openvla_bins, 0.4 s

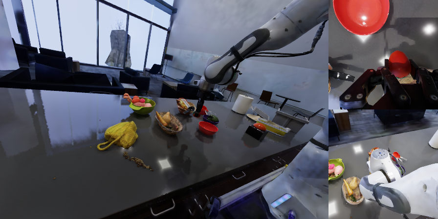R 210 28 766, -20 89 40, -31 33 -89, 38. Camera 425, 22 -89 -40

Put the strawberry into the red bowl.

168 132 147 122 154 139 0
